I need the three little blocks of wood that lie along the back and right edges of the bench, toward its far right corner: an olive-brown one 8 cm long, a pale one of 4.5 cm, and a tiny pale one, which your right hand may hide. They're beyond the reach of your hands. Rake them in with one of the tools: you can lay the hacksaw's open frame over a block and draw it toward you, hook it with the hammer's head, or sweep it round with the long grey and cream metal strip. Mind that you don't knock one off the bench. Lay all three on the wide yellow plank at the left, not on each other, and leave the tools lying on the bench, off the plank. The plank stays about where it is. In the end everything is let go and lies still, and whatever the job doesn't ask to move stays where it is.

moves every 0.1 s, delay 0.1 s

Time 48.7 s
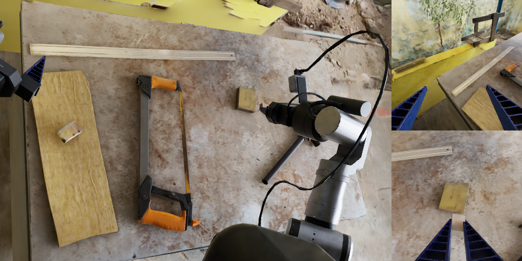C556 R660698359492583555599500515021e651651262 L499666347542527587590501456104e452672229

hold
R494500501e499500501
R477499504500498499490e495502503
R451500508499494498490e489505507
R423500508499490497490e482507510
R401499504501487496490e479509510
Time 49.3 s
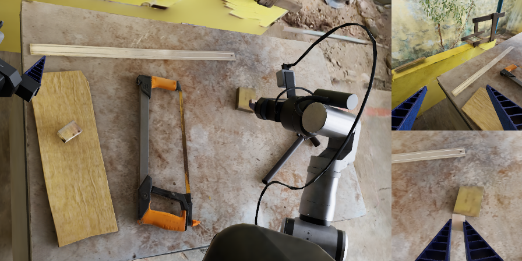C556 R643698361490584553598498521021e648653264 L499666347542527587590501456104e452672229

R383500494501484496490e476511510
R371502479501482497490e472511510
R366503463501481499490e471511509
R368505446501479500490e471510508
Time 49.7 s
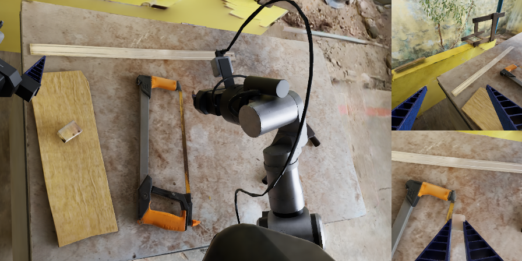C556 R593699353481584551591496542021e637657268 L499666347542527587590501456104e452672229

R377505432501479501490e471509506
R393506422500480501490e473508505
R413505420500482502490e476506504
R434504427500485502490e480505502
